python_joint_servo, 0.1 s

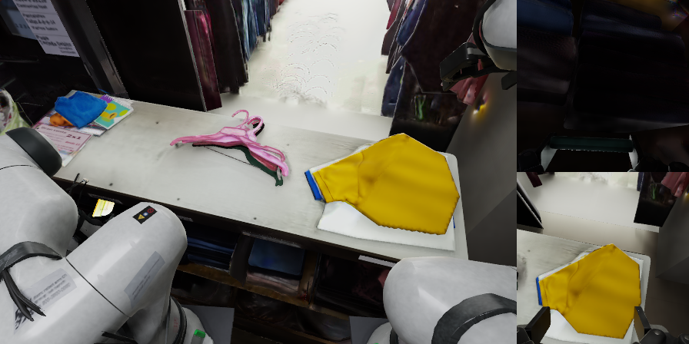R joints -7 -63 -5 -158 -1 124 -10, 353 -303 948, 49 -3 -87, -1 -100 3, 90. L joints 58 78 0 -89 -120 127 -13, 453 694 302, 86 8 -51, -9 100 0, 81. Camera -111 15 1259, 64 8 -77, 8 -100 -4
right.servo_j([-0.118, -1.098, -0.082, -2.766, -0.016, 2.167, -0.175])
right.gripper.move(0.090)
left.servo_j([1.007, 1.355, 0.004, -1.559, -2.090, 2.217, -0.234])
left.gripper.move(0.081)

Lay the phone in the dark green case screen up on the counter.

left.servo_j([1.005, 1.367, 0.004, -1.539, -2.082, 2.220, -0.245])
left.gripper.move(0.041)
